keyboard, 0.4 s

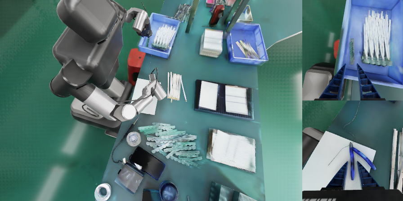R 10 1020 522, -10 86 49, 98 0 21, 28. L -45 903 948, 9 88 47, 99 -1 -17, 32. Camera 1038, 0 93 38, 100 0 0

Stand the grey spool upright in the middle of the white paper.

R> r4 z3
